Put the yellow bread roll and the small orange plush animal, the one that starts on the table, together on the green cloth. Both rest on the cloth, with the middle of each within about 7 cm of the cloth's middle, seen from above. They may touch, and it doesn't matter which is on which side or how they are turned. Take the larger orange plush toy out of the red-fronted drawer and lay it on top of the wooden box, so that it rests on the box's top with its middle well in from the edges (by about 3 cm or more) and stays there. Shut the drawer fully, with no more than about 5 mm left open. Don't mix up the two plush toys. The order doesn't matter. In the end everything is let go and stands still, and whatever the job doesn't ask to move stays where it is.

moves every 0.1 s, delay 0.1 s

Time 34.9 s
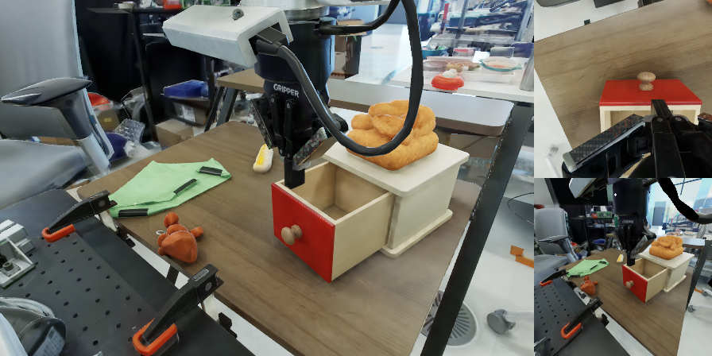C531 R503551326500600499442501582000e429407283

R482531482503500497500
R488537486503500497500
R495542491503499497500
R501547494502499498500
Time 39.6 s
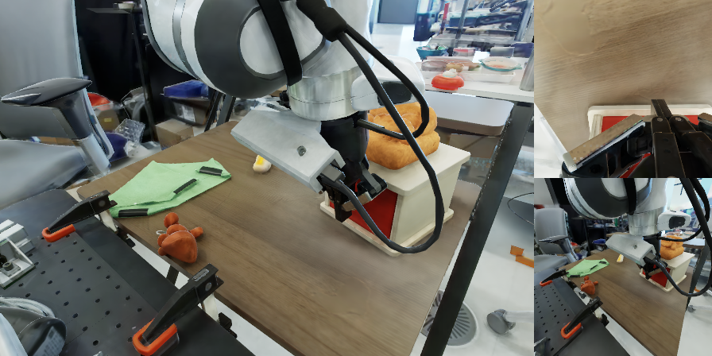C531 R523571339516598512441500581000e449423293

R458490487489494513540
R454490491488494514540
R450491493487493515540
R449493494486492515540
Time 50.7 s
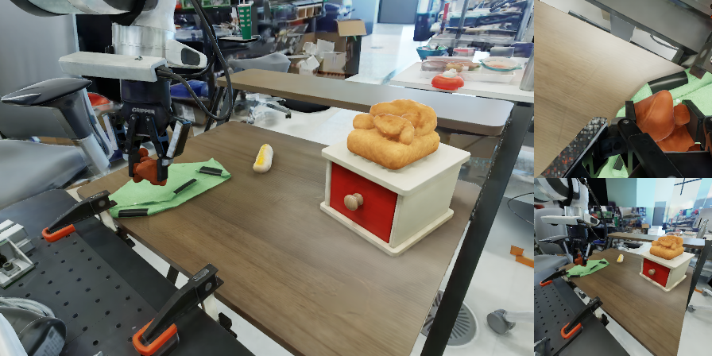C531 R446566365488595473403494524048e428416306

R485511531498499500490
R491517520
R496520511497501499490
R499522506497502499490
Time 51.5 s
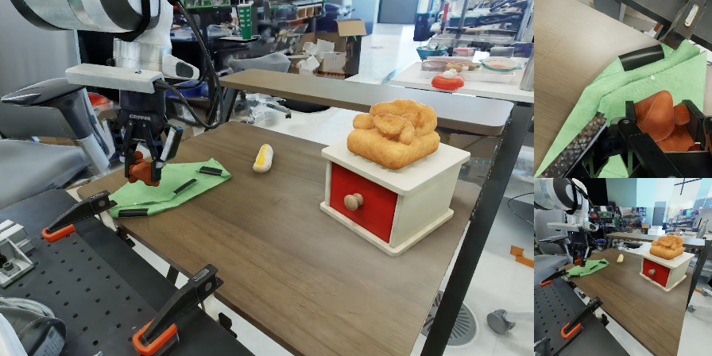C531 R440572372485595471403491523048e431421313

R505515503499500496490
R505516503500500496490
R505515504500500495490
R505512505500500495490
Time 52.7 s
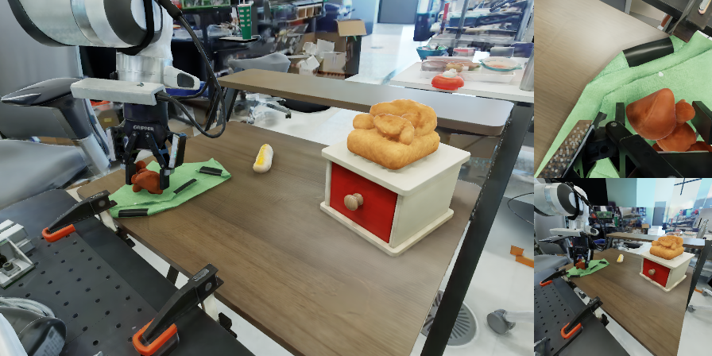C531 R441577372488595470403495523074e431424316

hold
R501499499
hold
hold
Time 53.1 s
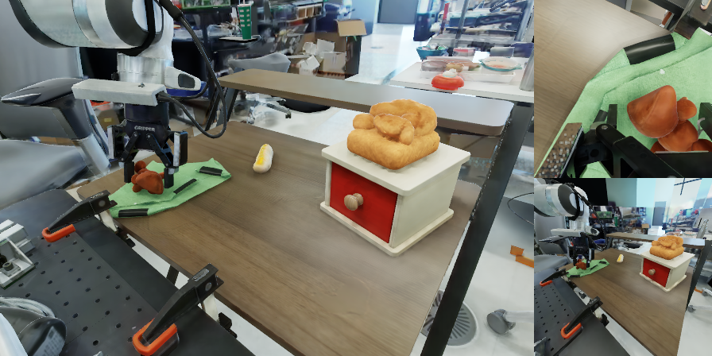C531 R441577373488595471403495523077e431425316

hold
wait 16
R501490501501500499500
R501481502502500499500
R503467505504499498500
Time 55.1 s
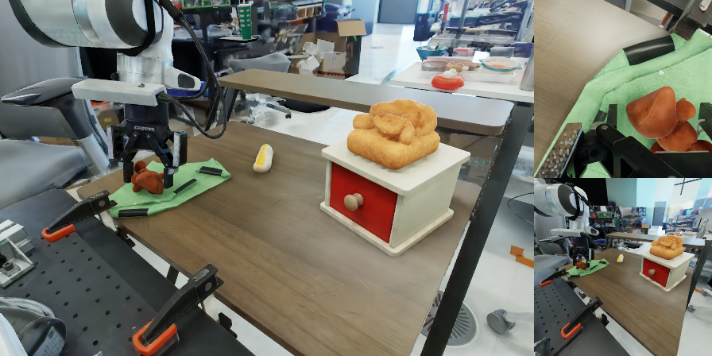C531 R441577373488595471403495523077e431424316

R503456505505498498500
R512458508506497498489
R519464509506497498489
R528478512506498499492
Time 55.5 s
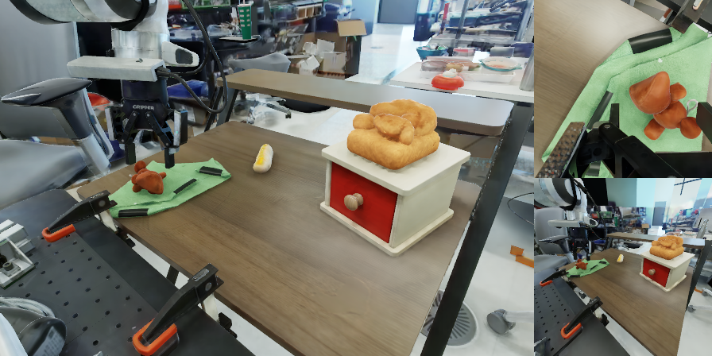C531 R444567376492597476402496519069e429419311

R533490514505499500500
R537499518505499500500
R540503523506499500500
R542507528506498499500
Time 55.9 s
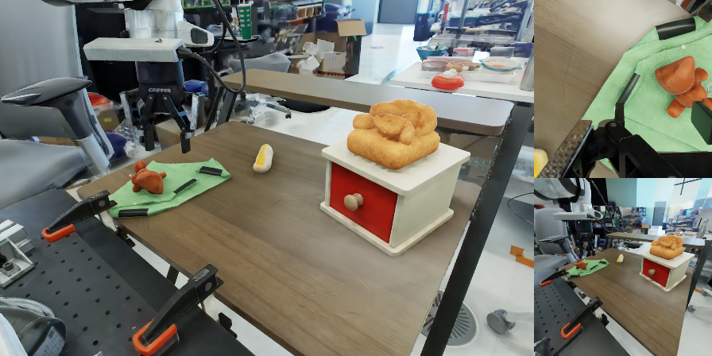C531 R453562378494598481401497517066e429417308

R543511530507498499500
R544513532507498499500
R545514531507498498500
R546514531507497498500
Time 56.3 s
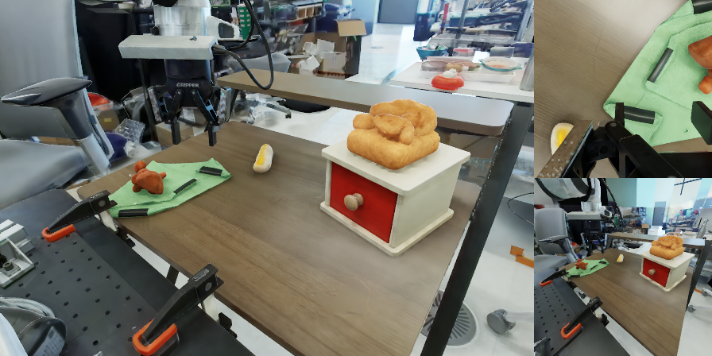C531 R465562384495599486401497515066e433420309

R547514531507497498500
R548514532506497497500
R546514531506497497500
R536513526505498497500
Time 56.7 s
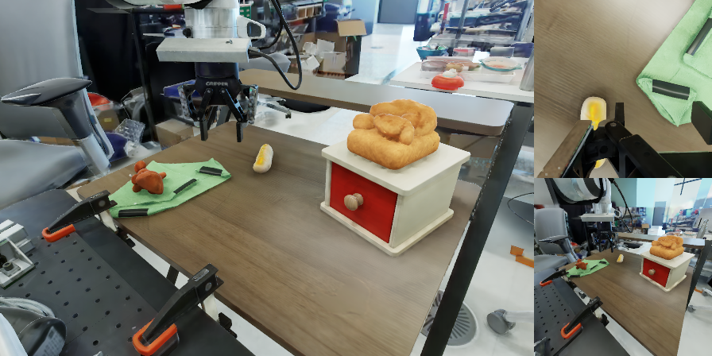C531 R478563391497600492401498512066e439425311

R531513523505498498500
R528512521504498498500
R527511520504498498500
R525510519503498498500
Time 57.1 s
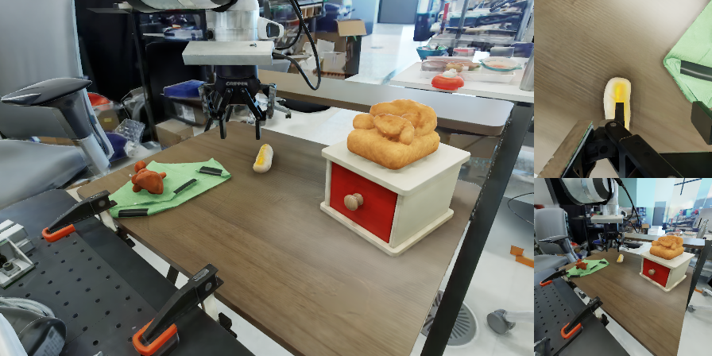C531 R485565395497600496401498511066e442429312

R520510516503498498500
R517510514502499498500
R515510513502499498500
R515510513502499498500
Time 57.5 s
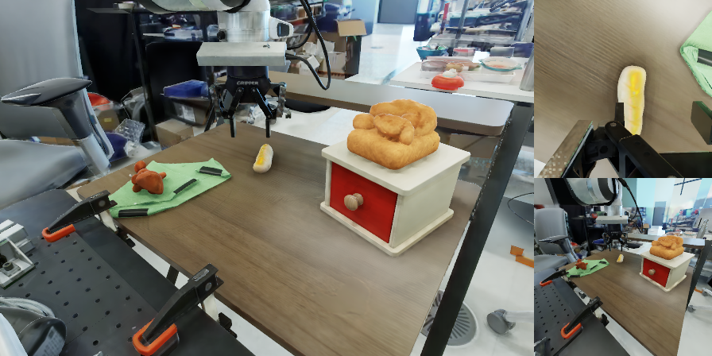C531 R489565397498600497401498510066e444431313

R516509512502499498500
R517509512502499498500
R515509511502499498500
R512509510
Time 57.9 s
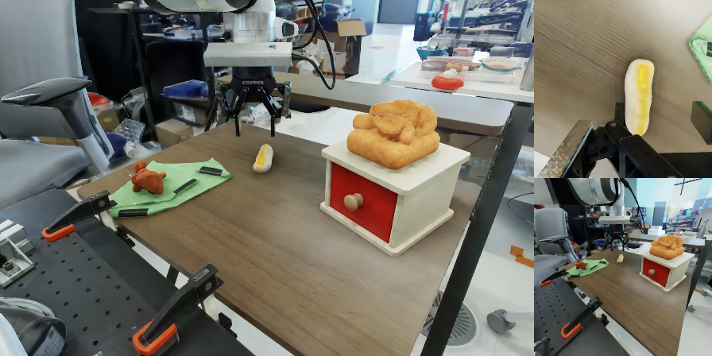C531 R492565399498600499400498509066e445433313

R509509508
R507509508
R506509507
R506508507
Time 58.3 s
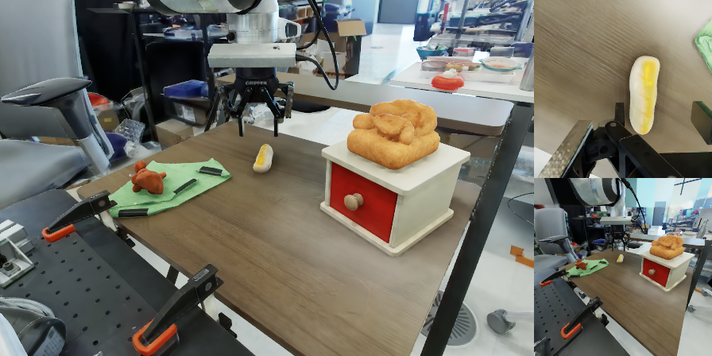C531 R493566399498600499400499509066e446434314

R504506505
R502503503
R501500502
R499498501
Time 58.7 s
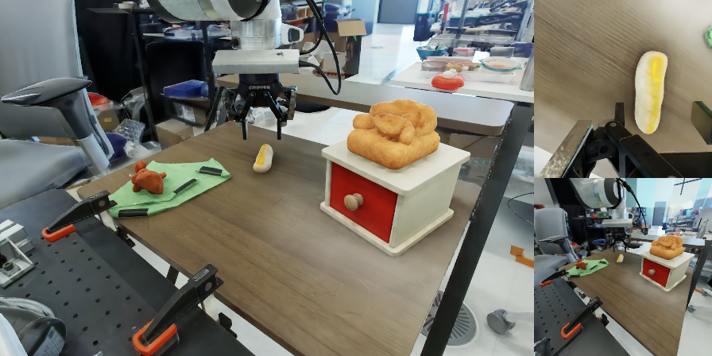C531 R494568401499600500400499509066e446436315

R499498500
R499498499
R499499498
R499499498
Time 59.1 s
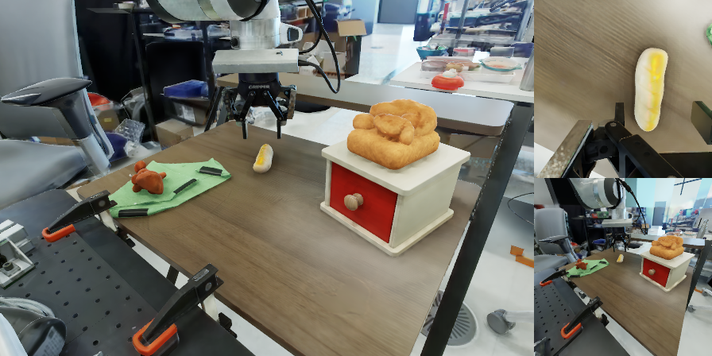C531 R494568401500600500400500508066e446436315

R499498498
R499498498
R499498498
R499498498
R500505499
R502511500
R503520501
R503529503
R502534504
R502535505
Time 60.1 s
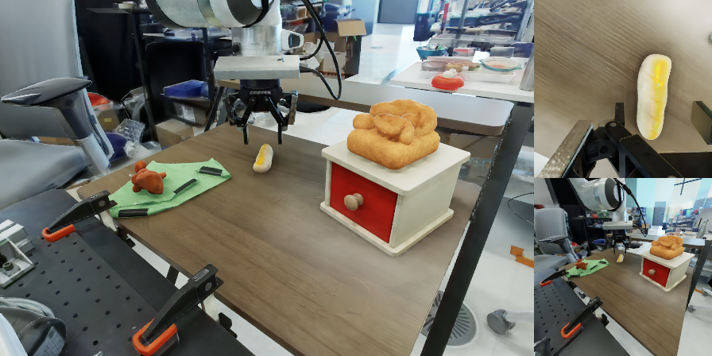C531 R494571400500600499400500509066e447438316

R502531506
R503526506
R503517506
R504511506
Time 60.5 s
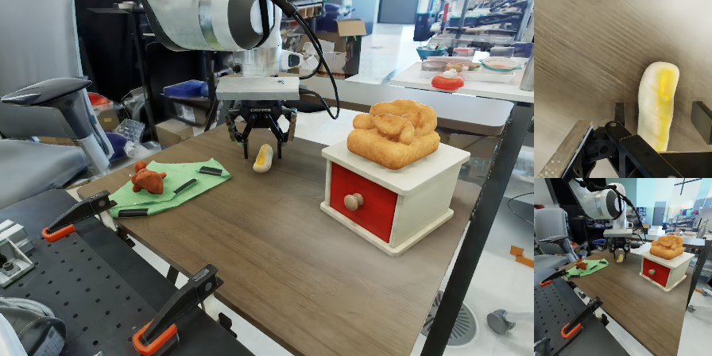C531 R494580400499600499400499508066e448442318

R504506506501500499460
R503505506501500499460
R503505505501500499460
R502505504500501499460
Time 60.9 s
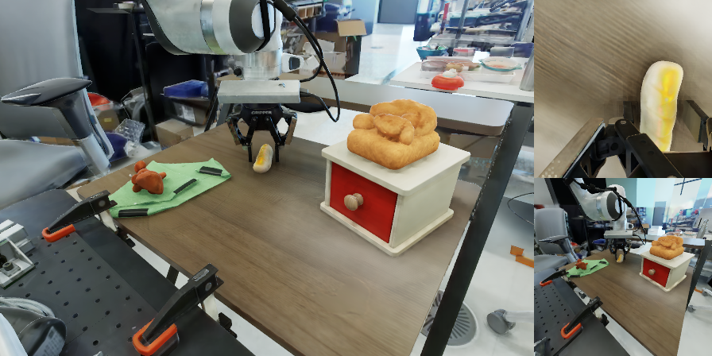C531 R494580400499600500400500508047e449443318

R502505504500501500460
R501504503500501500467
R501503502500501500476
R500502501500501500476
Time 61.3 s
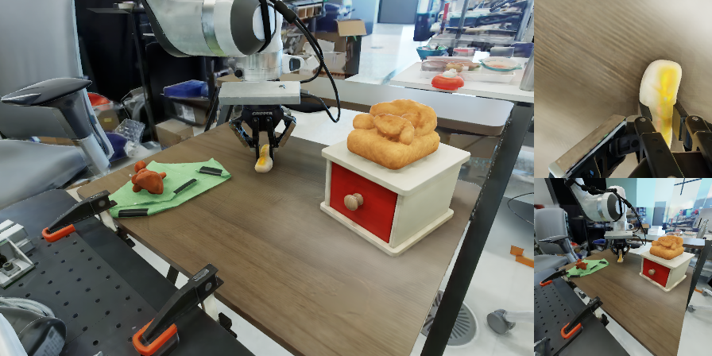C531 R495581401500600500400500508024e449444319

R499502500500500500476
R499502499
R499502499
R499502499
R499502499
R499497499
R499492499
R498482498
R498472498
R498467497
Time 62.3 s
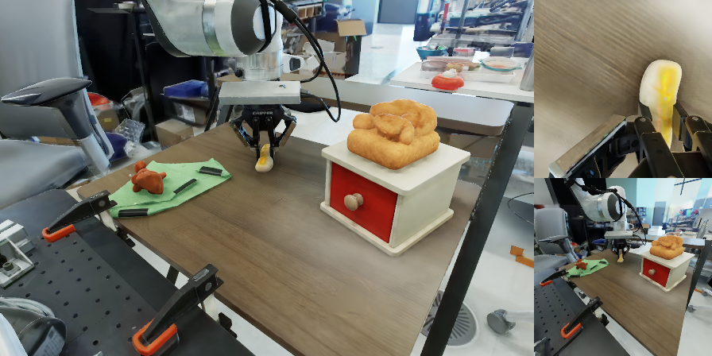C531 R495580401500600500400500508024e449444319

R497464496
R495470494
R493477491
R492482489498500503490
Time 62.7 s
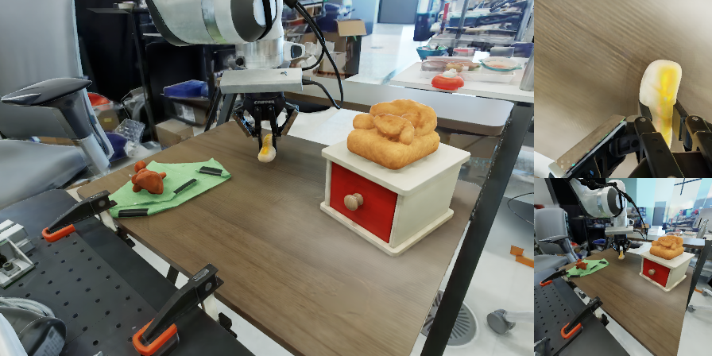C531 R497575404502600502400502508024e448441318

R491485489498500503490
R491486489498500503490
R492486491
R494489493
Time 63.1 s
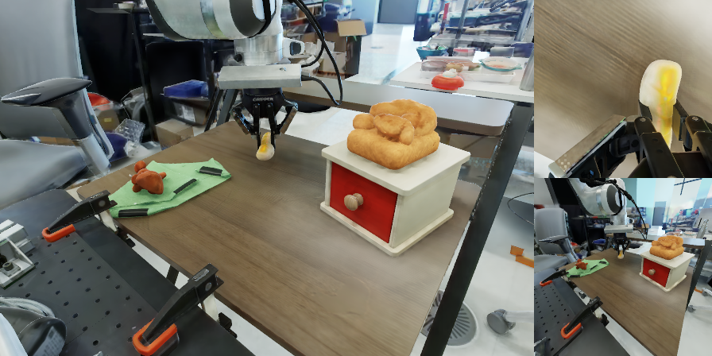C531 R496574402501600500400501508024e448440317

R496493496
R498498498
hold
R500503502
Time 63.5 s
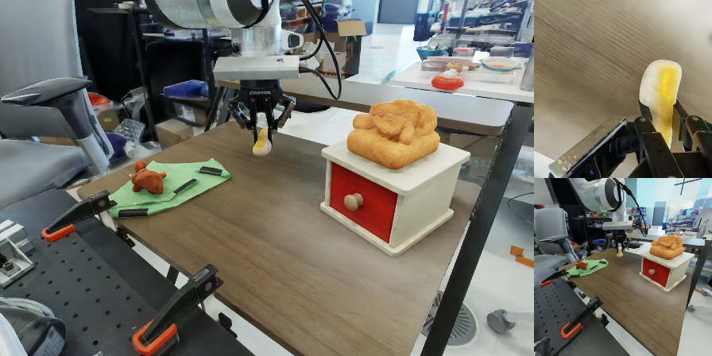C531 R494570400500600499400500509024e447437316

R501503503
R502502503
R502502503
R502502503
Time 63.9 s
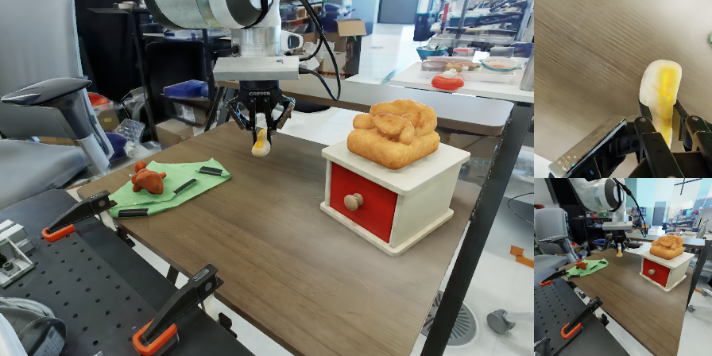C531 R494571400499600499400499508024e447437316

R502502503
R502502503
R502502503
R493501499
R484500496
R471499490
R460497485
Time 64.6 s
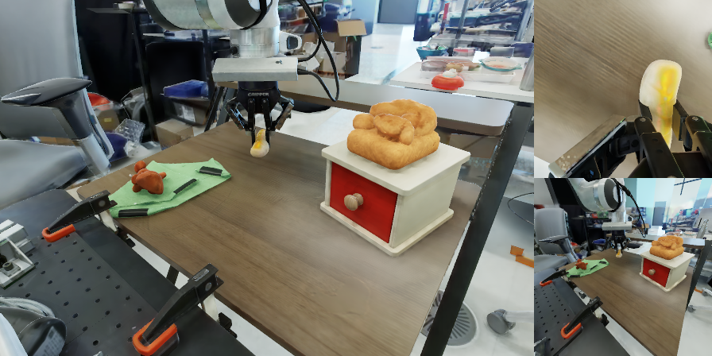C531 R492572400498600499400498507024e446436315

R453493479
R450488476500502498490
R450485474500503497490
R450484473500503497490
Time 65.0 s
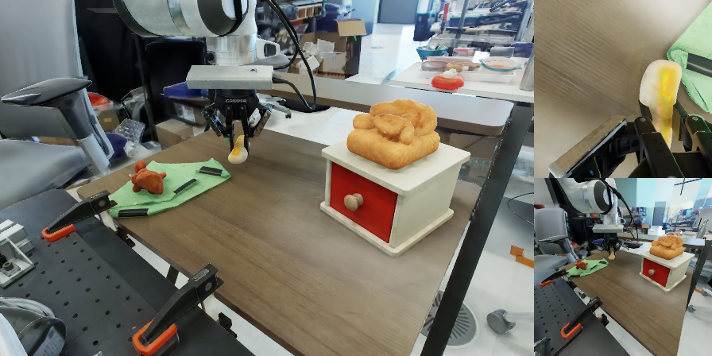C531 R479572396497600499400497506024e443432314

R450485472500502497490
R451486471501502497490
R454491472501502497490
R459495474501502497490
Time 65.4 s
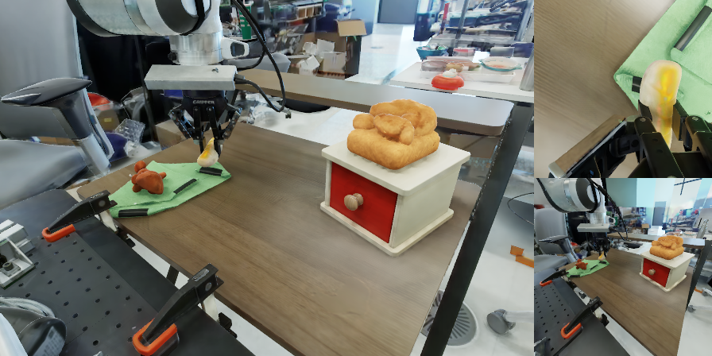C531 R465571390497600499400497507024e437425312

R468497479500502497490
R479503484501502496490
R489507489501502496490
R496509491501502496490
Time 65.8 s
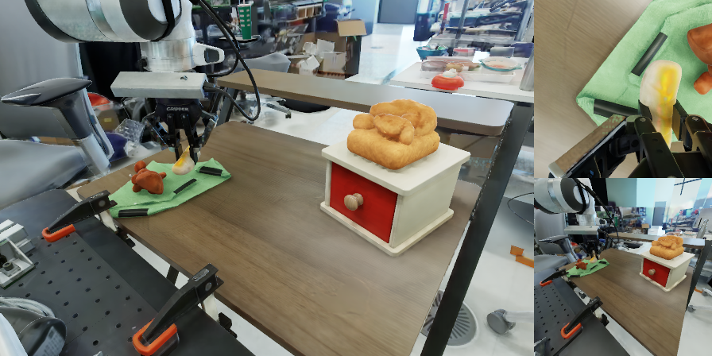C531 R457572387496600499400496507024e434422311

R499510493501501496490
R500509496501501496490
R500510497501501496490
R499510498501501497490
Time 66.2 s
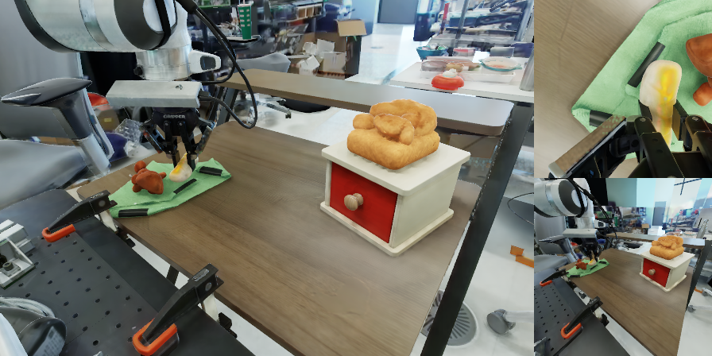C531 R456575385497600499400497508024e434423312

R499510498501501497490
R500510497501501497490
R500509498501501497490
R500506498500500497490
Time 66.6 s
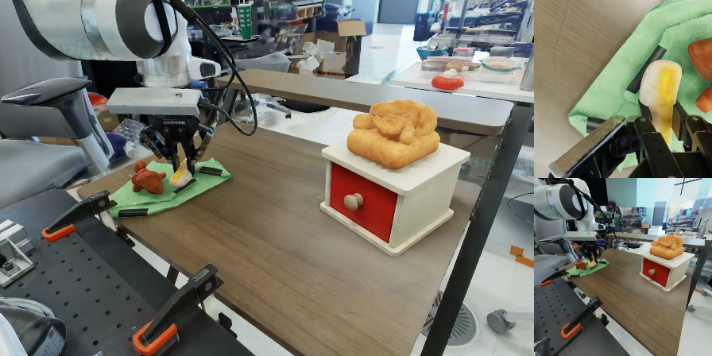C531 R456578384497600499400497508024e435424313

R500503499500500497490
R501502500501500497490
R501501500501501497490
R502502499501501497528
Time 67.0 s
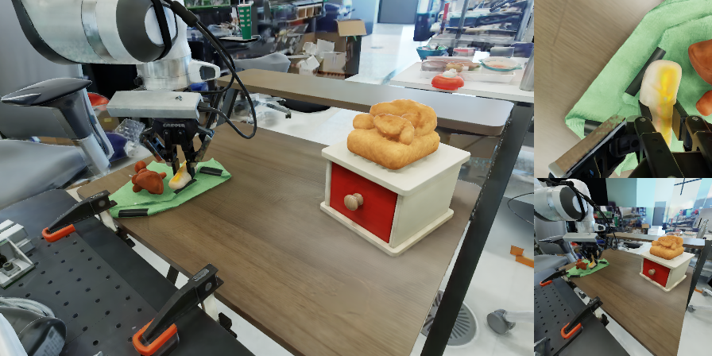C531 R455578384497600499400497508024e435425314

R501501499500501497528
R500501499500501498527
R499500499500500499519
R499499500500500500510
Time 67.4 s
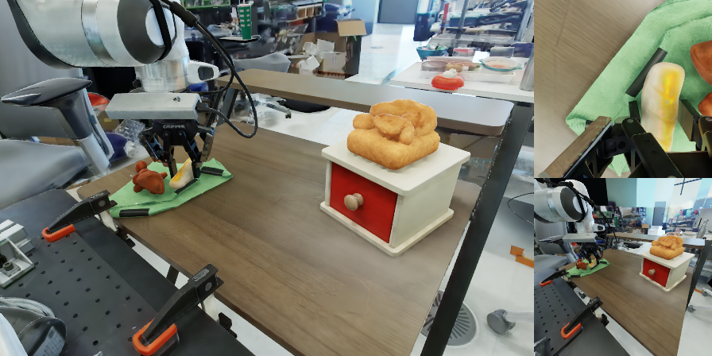C531 R456579384500600500400500508051e434425314

hold
hold
hold
hold
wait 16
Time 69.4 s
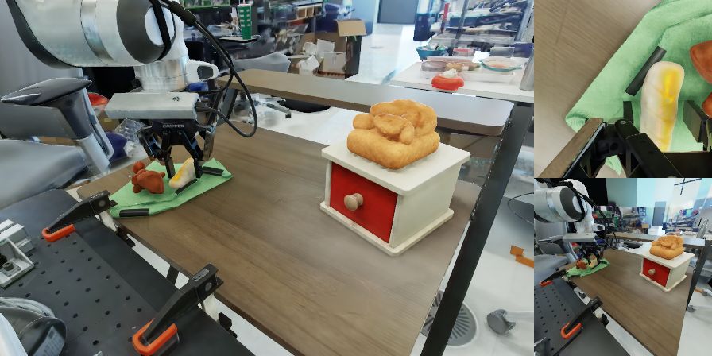C531 R456578384500600500400500509052e434424313

R500493499
R500485499
R500467498
R499452498
R498442496
R498438494
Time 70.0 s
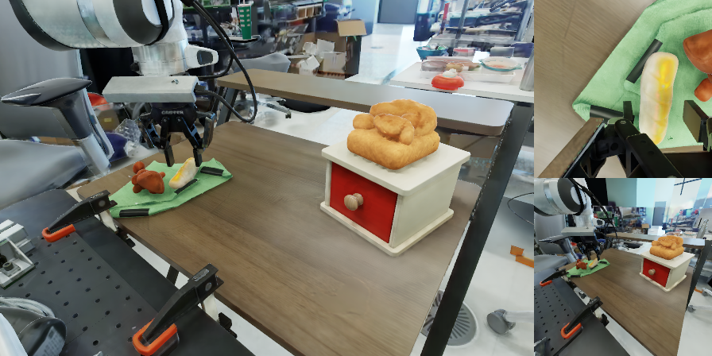C531 R456571385500600500400500509052e432421310

R497448493
R496460492
R496478493
R496491494
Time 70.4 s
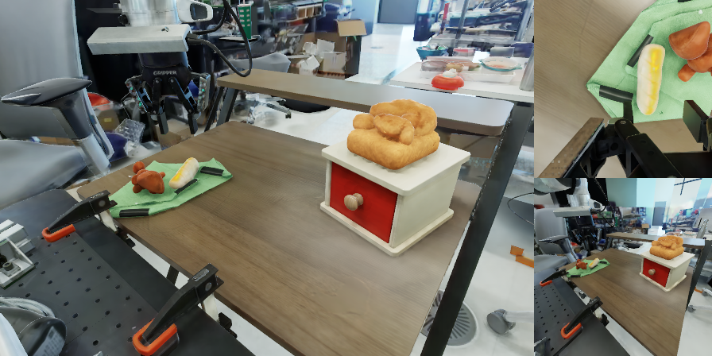C531 R457554385501600500400501509052e426413302

R496499495
R497501497
R497501498
hold
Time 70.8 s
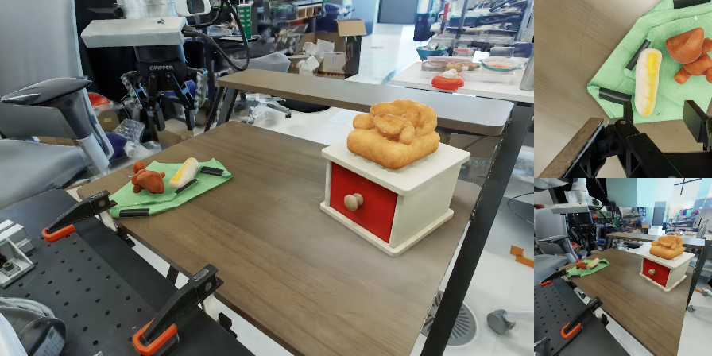C531 R456554384500600499400500509052e425411301

hold
hold
hold
hold
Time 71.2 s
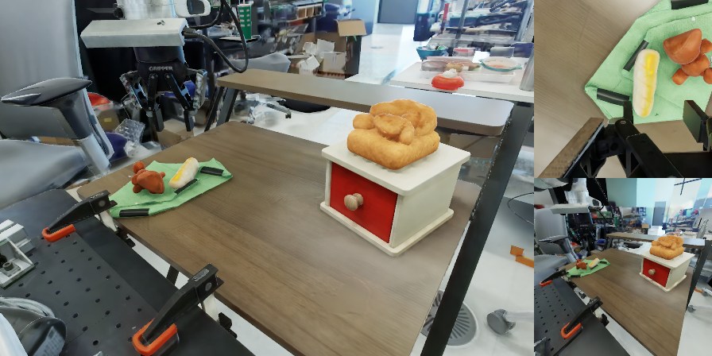C531 R456554384499600499400499508052e425411301

hold
hold
hold
hold
